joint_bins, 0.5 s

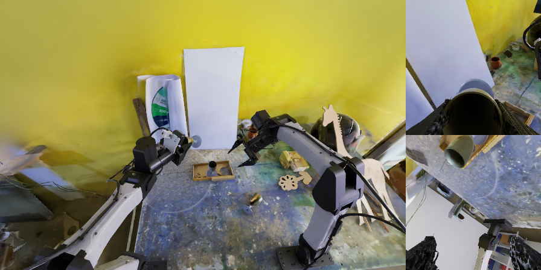R joints 15 107 100 -72 -44 66, 339 -94 221, -5 71 -71, -75 -50 -44, 70. L joints -18 74 54 8 25 13, 377 109 311, 70 -68 -19, -71 -69 -13, 41. Camera -59 71 810, 68 -5 -73, -9 -100 -2

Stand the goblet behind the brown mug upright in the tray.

119 123 94 126 143 112 190 124 138 150 80 113 133 94
